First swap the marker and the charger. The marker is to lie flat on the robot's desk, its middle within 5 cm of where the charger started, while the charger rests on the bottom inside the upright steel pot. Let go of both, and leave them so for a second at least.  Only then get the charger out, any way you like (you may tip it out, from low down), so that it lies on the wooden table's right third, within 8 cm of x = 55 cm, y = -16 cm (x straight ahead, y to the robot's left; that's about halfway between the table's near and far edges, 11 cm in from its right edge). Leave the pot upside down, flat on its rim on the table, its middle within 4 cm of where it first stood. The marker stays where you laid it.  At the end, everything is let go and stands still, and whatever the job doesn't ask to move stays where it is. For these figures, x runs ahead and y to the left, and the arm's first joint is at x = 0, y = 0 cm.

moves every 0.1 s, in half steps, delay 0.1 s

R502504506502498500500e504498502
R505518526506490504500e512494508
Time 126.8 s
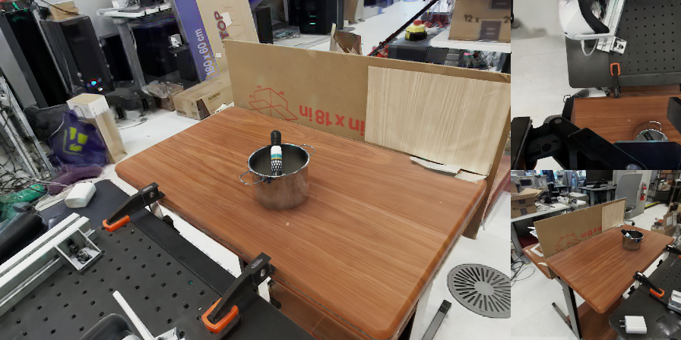C533 R479496321497596471435520573087e387419269

R512538554514478508500e525490519
R517562589522466513500e541484531
R520584617529456517500e559480544
R524600637535450517500e572478554
R527612649540446515500e584478565
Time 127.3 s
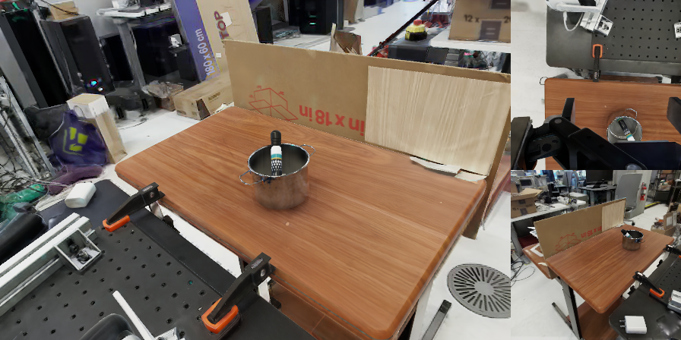C533 R482506336496599485420506560087e393417274

R529620653542446513500e592482573
R531626649542446509500e595486579
R533628639542448503500e597492583
R538630621538454497500e597500585
R541628601534458491500e593508583
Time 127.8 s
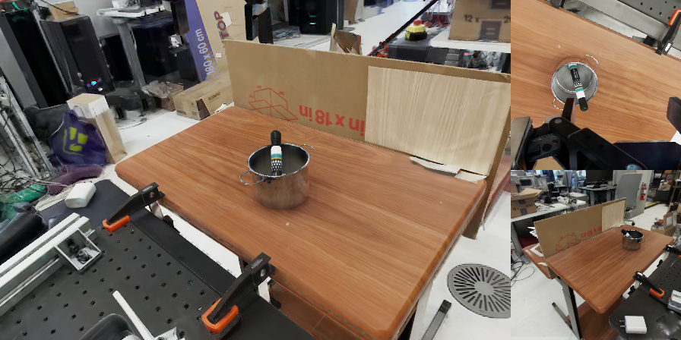C533 R489532366492599512404489527087e410415288

R541622579528464487500e587512581
R540614559523470485500e580518575
R537602539517474483500e568520566
R533588525513480484500e556520556
R526568513508484486500e543518543
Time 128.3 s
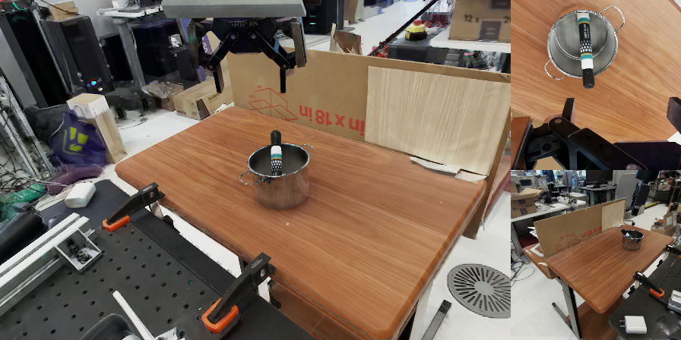C533 R495551375498597524401495511087e423417299

R518544507504488488500e527512529
R510522504502492492500e514506514
R504506504502496496500
R502498504
R502496504
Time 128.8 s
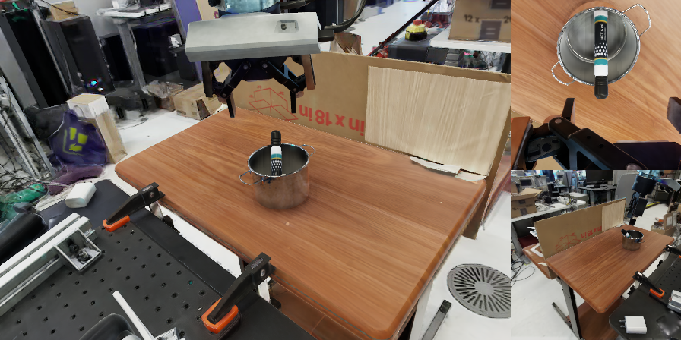C533 R497557375500597524400499507087e427419304

R502496504
R502496504
R500498504
hold
hold
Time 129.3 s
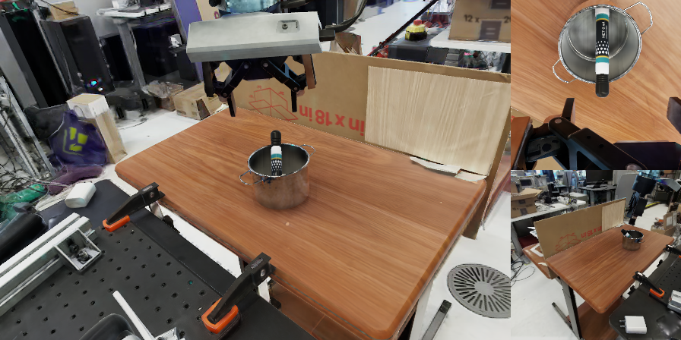C533 R497556376501597525400499506087e427419304

hold
hold
hold
R508520502500504500460
R516536505500506500460
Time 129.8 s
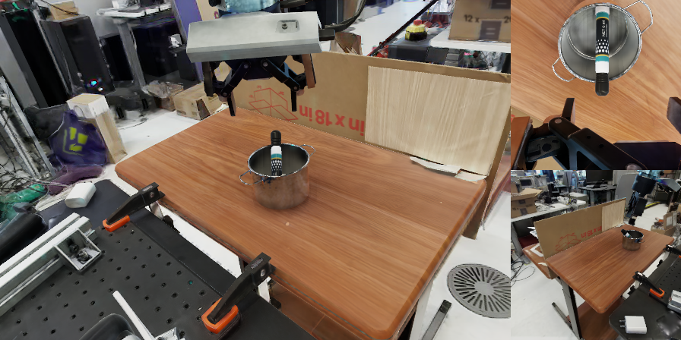C533 R498556376501597526400499506084e428419305

R516540505500506500461
R518548509500504500472
R518546513500502500482
R518542515500502500492
R516534513
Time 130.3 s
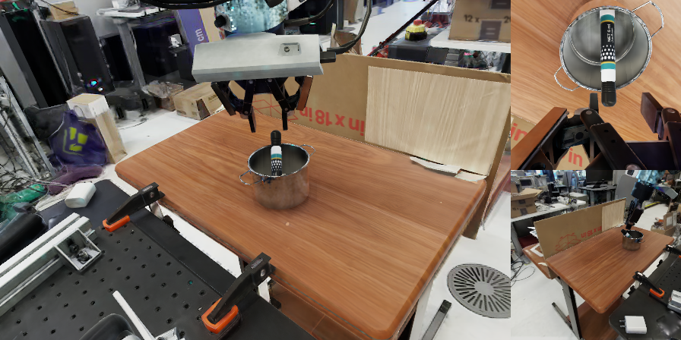C533 R499563376502597526400500509045e432421308

R514530510
R512526510
R510526510
R510526510
R510526508
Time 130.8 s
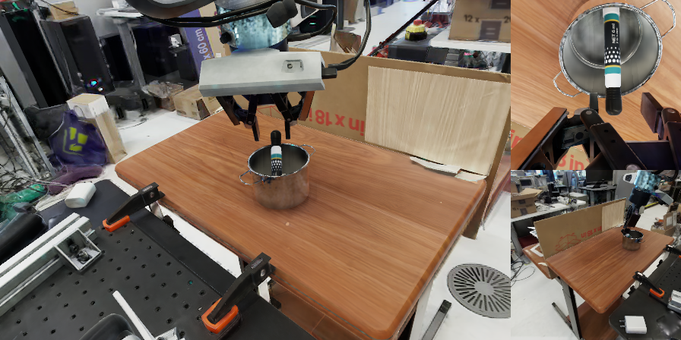C533 R500567378503597526400500510045e435423311

R510522506
R510516504
R510510504
R510506504
R510506502
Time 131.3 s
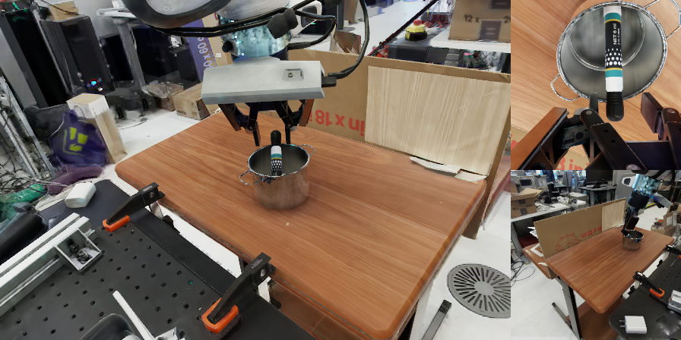C533 R500569378503597526400500509045e436425313

R508506502500500502460
R506506500500500502460
R502504500500500502460
R498502500500500500469
R496500500500500500480
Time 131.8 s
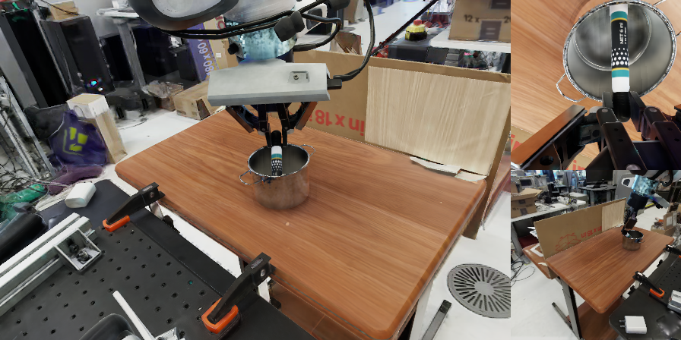C533 R501570378502597526400500510016e437425313

R496498500500500500485
R496498500500500500485
R498498500500500500485
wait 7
R498470504
R500444510
R499398520
R497362524
R475372517492514506490
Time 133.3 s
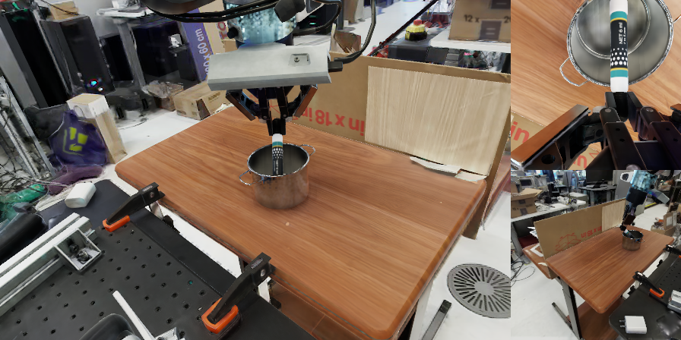C533 R502561382503596527400500508016e433423310

R452394506488526508490
R428446492482538511490
R417488481478546513490
R411514473476550513490
R411522471474552513490
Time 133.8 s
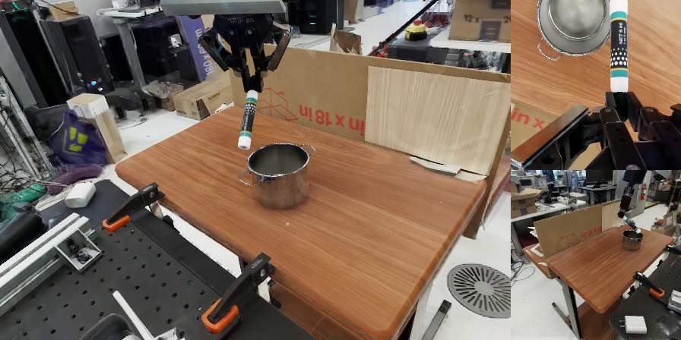C533 R489550384500599517405495532016e424418303

R411522471474552511490
R413518473476552511490
R413514475476552511490
R415514473476552511490
R415514473476552511490
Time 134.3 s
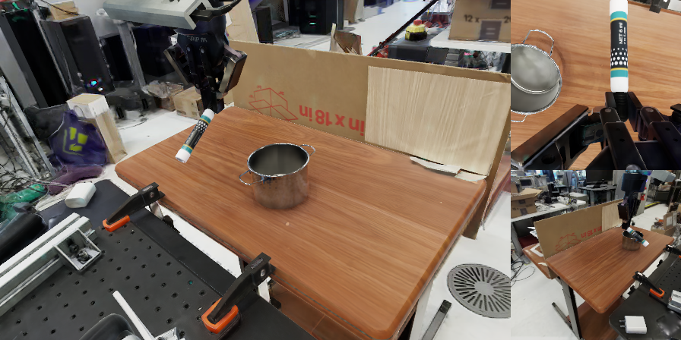C533 R474554381494600505419493558016e421418304

R415516473476552509490
R413520475476552511490
R409524475476550511490
R435516480482538509490
R434522484486538512490
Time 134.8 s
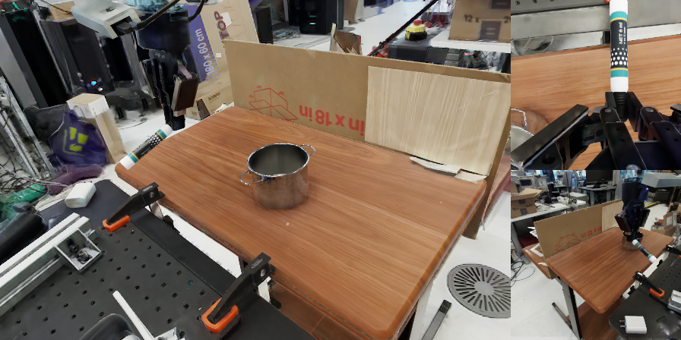C533 R458559378486599494440496580016e420418305

R429528484488540514490
R438526486488534512490
R430532486488536514490
R424538488487540516490
R432534490490536514490
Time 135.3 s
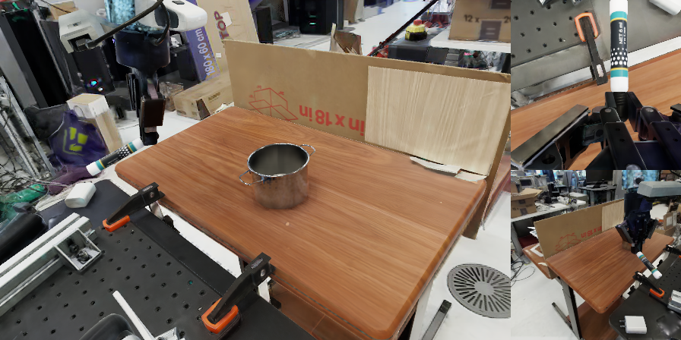C533 R445564376475597493461496592016e419418307

R430540490490536514490
R426542492492538514490
R434540494494534512490
R438542492494534510490
R444538492492532510490
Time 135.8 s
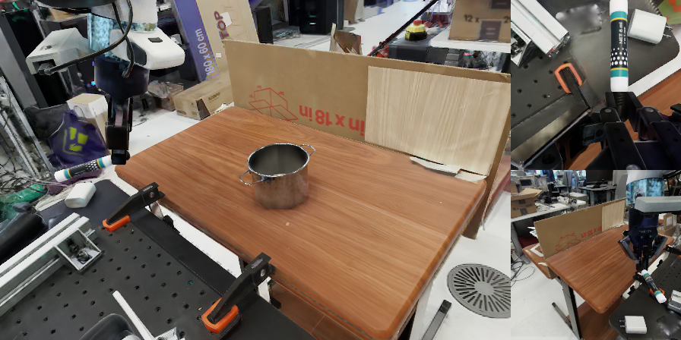C533 R431571374463593496480496598016e420419310

R450534494492530508490
R456530495494526506490
R468524497494520504490
R474520497496518502490
R480518497496516502490
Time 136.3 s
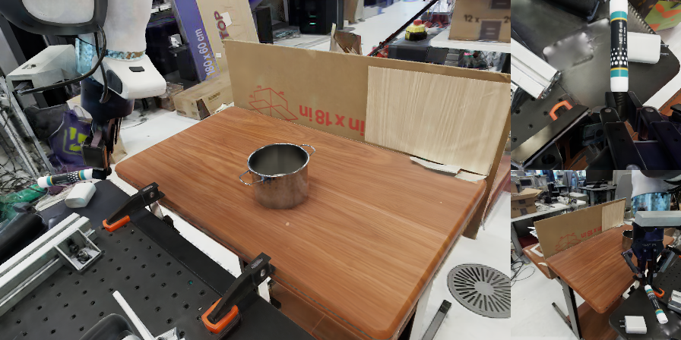C533 R424574374458591498491498600016e421420313

R480516497496516502490
R480516497496514502490
R482516497496512500490
R482516497496512500490
R484516497496510500490
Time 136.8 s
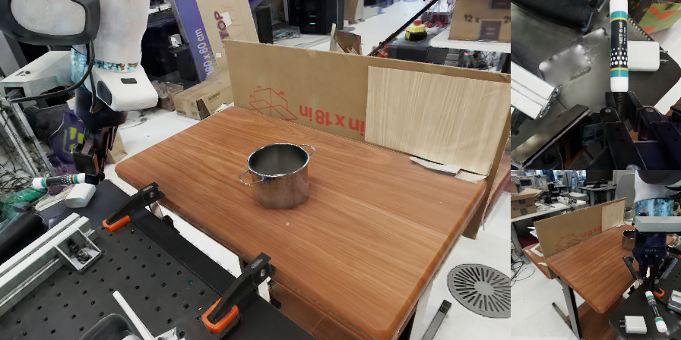C533 R421576373456590501498498600016e421421314

R488512498496508500490
R494510498496506498490
R498508500496504498490
R498506500
R498506500
R498506500
R500506500
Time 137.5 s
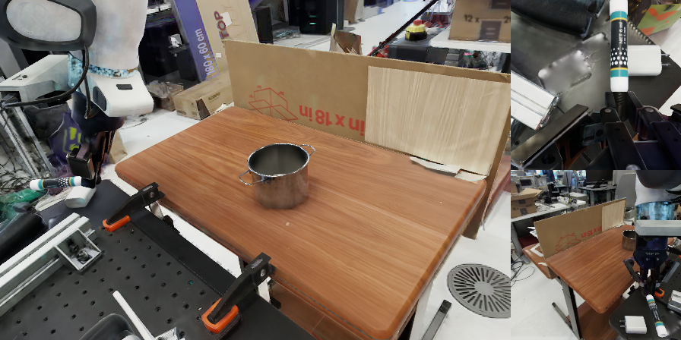C533 R420577373455589501500499600016e421421315

R500504500
hold
hold
R504500498
R504500498
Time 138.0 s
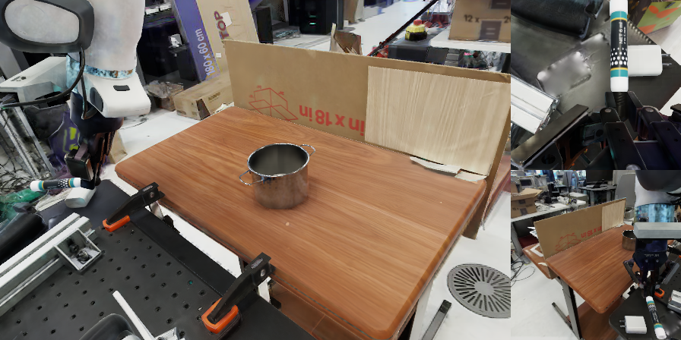C533 R419578373456590500501500600016e421421315

R504500498
hold
hold
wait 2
R496520502500496500490
R492538504500494500490
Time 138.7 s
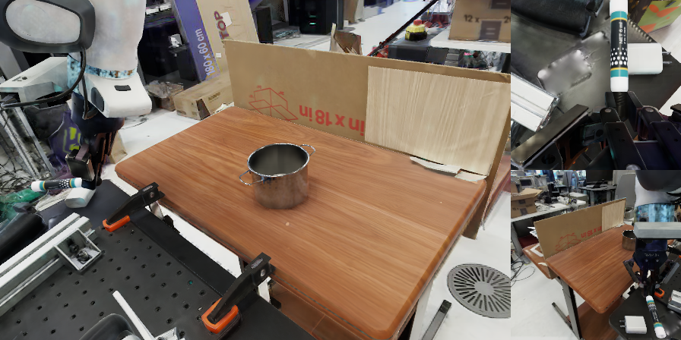C533 R420578373456590500501500600016e421422316

R490542506500492500490
R492546508502492500490
R494544512502494502490
R496540512
R496528514
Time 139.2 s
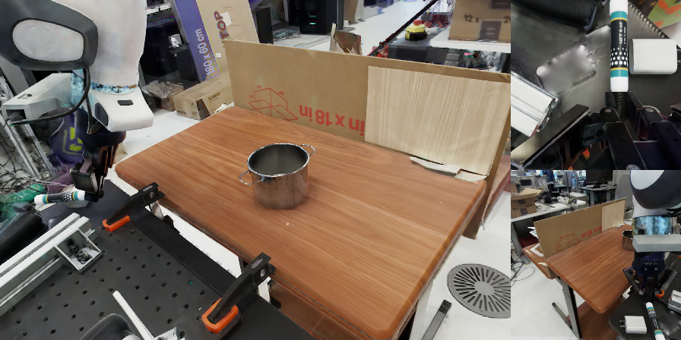C533 R419585372457590497498502600016e424425322

R496524514
R496520514506500502490
R494520512506500502490
R494520512506500502490
R494520510
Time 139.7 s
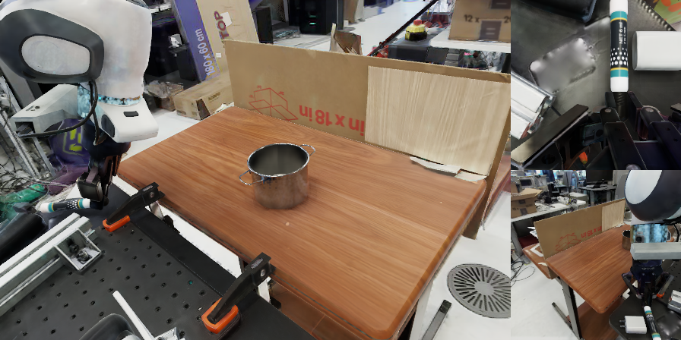C533 R419590372458591497498502600016e426427326

R494516512
R494510512
R494506512
R494502512
R494500512
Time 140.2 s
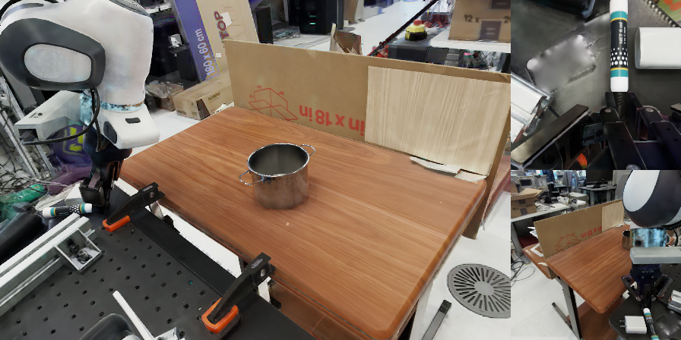C533 R419591373458591497497502600016e427428327

R494500510
R496500508
R498502504502500502515
R502502502502500502515
R502502500500500502515
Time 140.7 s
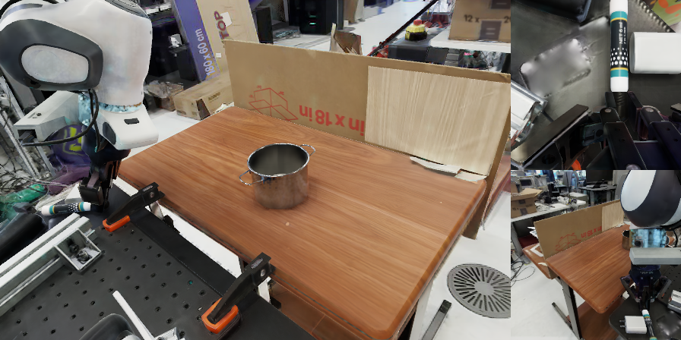C533 R418591374457590499497500600028e427429328

R502500500500500500506
hold
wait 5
R500472498
R500446498
R496436500500486496500
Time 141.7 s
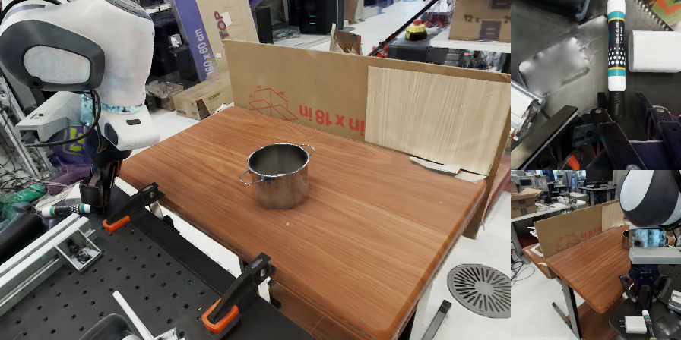C533 R419590375457590499496499600030e426428326

R490432498502472492500
R484444493502460488522
R478458489500454486522
R476468489500452486518
R478474489500452486509
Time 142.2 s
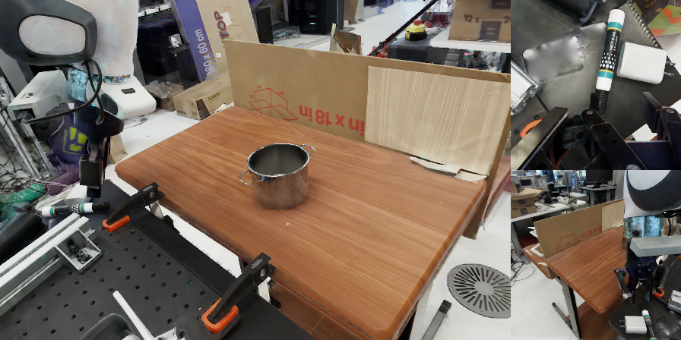C533 R417583378465593493469496595052e422424322

R480478489500452486500
R484478491500452486500
R486478494503450484500
R486478496503450484500
R488478498505450484500
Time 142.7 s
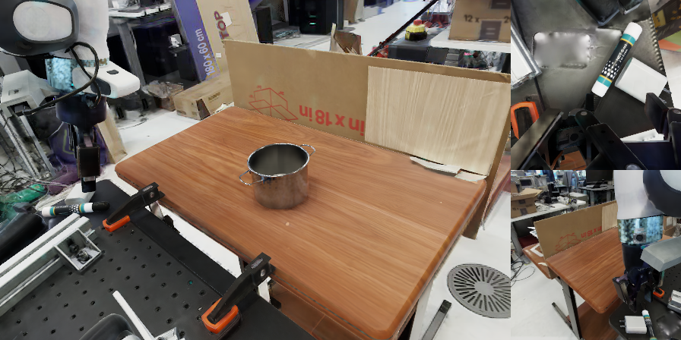C533 R413581378477596486440497580052e418423321

R488480500506450486500
R490484500508448486500
R492486500512448488500
R492490500514446490500
R492490500514446490500
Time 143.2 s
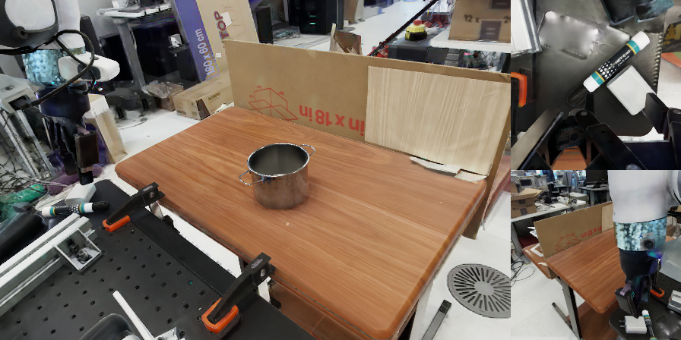C533 R411580380487598486418497557052e415422320

R490490500514446490500
R488490500514446490500
R486488500516446493500
R486488500516444493500
R488488500516444493500
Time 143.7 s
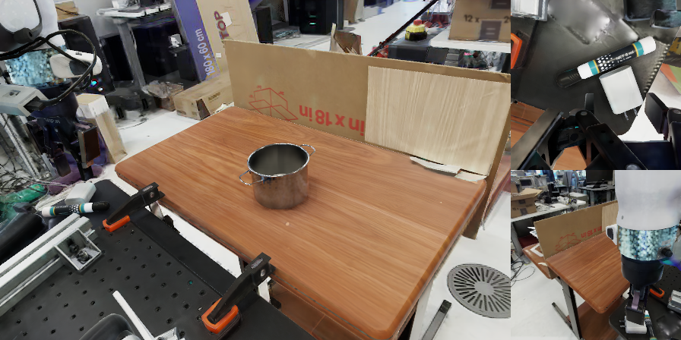C533 R408580382494600493404497527052e413422319

R488488500516446491500
R490488500514452492500
R490488498512458492500
R496488496508472494500
R500490494504482496500
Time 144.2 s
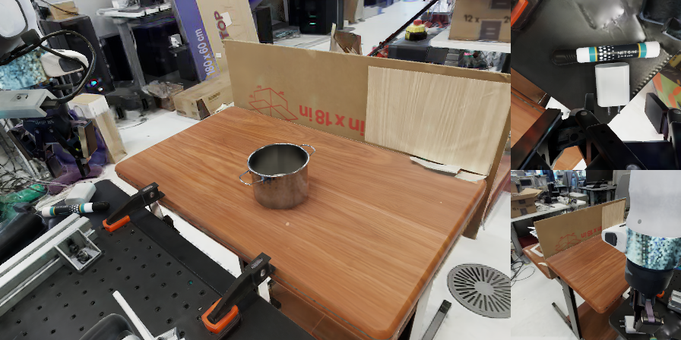C533 R406580384498600499400498503052e413422319

R502490492502490496500
R502490492502492496500
R502490492502494496500
R504490492502496496500
R504490494
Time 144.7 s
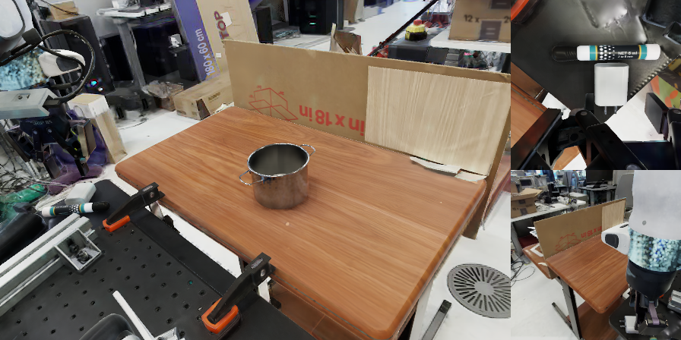C533 R406579383499600499400499500052e412421318

R504492496
R502494498
hold
hold
hold
